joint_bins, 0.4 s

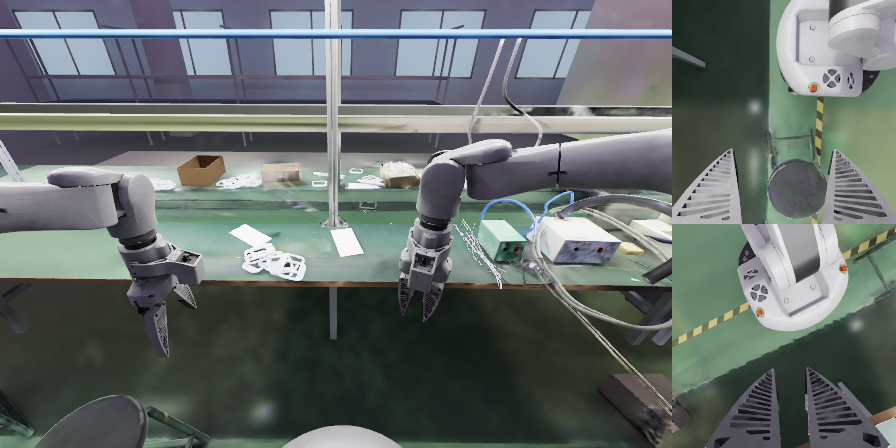R joints 30 -51 -112 -107 -1 11 74, 327 -164 130, 0 0 -100, 41 91 0, 37. L joints -28 81 112 -114 -4 33 -74, 301 383 106, 0 0 -100, -100 -1 0, 119. Base. Camera -117 24 627, 86 0 -51, 0 -100 0

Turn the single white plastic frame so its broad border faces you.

128 128 128 128 128 128 128 81 128 128 128 128 128 128 128 253 142 122 128
